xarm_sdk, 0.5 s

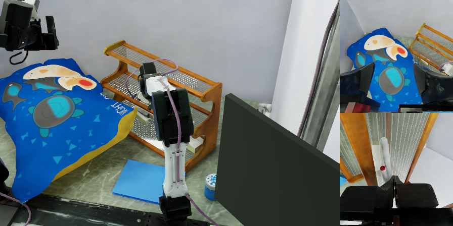R 383 -235 172, 58 -24 -78, 74 -25 62, 0. L 296 199 456, 95 10 -30, 13 -99 5, 88. Camera -710 -437 1030, 77 17 -61, 21 -98 0
right.set_servo_cartesian([382.8, -235.3, 171.8, 141.5, 1.8, 69.8])
right.set_gripper_position(0)
left.set_servo_cartesian([295.6, 199.1, 456.4, 170.1, -72.0, 16.6])
left.set_gripper_position(849)

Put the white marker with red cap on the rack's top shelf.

right.set_servo_cartesian([357.0, -254.9, 199.4, 137.0, 1.0, 66.3])
right.set_gripper_position(184)
left.set_servo_cartesian([295.6, 199.4, 456.6, 170.0, -72.0, 16.7])
left.set_gripper_position(850)
